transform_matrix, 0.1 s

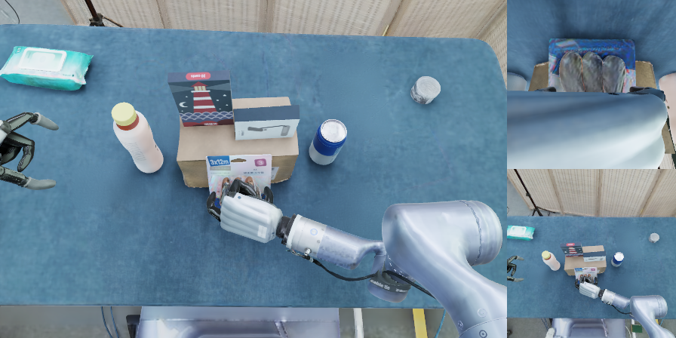R 378 8 79, 67 5 -74, -9 100 -1, 94, tips -15 79 127, -23 162 129, -26 82 77, -42 82 68, -57 81 56. L 400 340 186, 18 -82 -53, 98 9 19, 88, tips 9 77 129, 23 154 139, 34 77 102, 40 80 69, 56 80 59. Camera 148 7 758, 38 -3 -92, 2 -100 4
right matrix: -0.737 -0.087 0.671 0.378 -0.068 0.996 0.055 0.008 -0.673 -0.005 -0.740 0.079; gripper: 0.094; thumb: -0.015 0.079 0.127; index: -0.023 0.162 0.129; middle: -0.026 0.082 0.077; ring: -0.042 0.082 0.068; little: -0.057 0.081 0.056
left matrix: 0.106 0.977 0.184 0.400 0.558 0.095 -0.825 0.340 -0.823 0.190 -0.535 0.186; gripper: 0.088; thumb: 0.009 0.077 0.129; index: 0.023 0.154 0.139; middle: 0.034 0.077 0.102; ring: 0.040 0.080 0.069; little: 0.056 0.080 0.059

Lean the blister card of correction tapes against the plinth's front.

right matrix: -0.738 -0.087 0.669 0.377 -0.068 0.996 0.056 0.008 -0.671 -0.004 -0.741 0.080; gripper: 0.101; index: -0.023 0.162 0.130
left matrix: 0.105 0.978 0.182 0.400 0.558 0.094 -0.825 0.339 -0.823 0.189 -0.536 0.185; gripper: 0.092; thumb: 0.009 0.078 0.129
